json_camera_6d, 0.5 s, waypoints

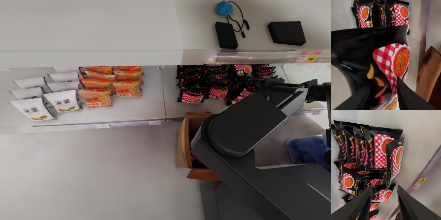R 674 -103 797, -28 -15 95, 28 93 24, 40. L 369 -79 610, -4 -23 97, -6 97 23, 34. Camera 820, 10 -36 -93
{"right": {"position": [0.674, -0.103, 0.797], "rotation": [0.916, -0.336, 0.221, 0.284, 0.929, 0.236], "gripper": 0.040}, "left": {"position": [0.369, -0.079, 0.610], "rotation": [0.997, 0.052, 0.053, -0.063, 0.971, 0.231], "gripper": 0.034}}

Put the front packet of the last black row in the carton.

{"right": {"position": [0.673, -0.103, 0.797], "rotation": [0.916, -0.335, 0.221, 0.284, 0.930, 0.235], "gripper": 0.040}, "left": {"position": [0.281, 0.024, 0.557], "rotation": [0.996, 0.036, 0.079, -0.039, 0.999, 0.034], "gripper": 0.031}}
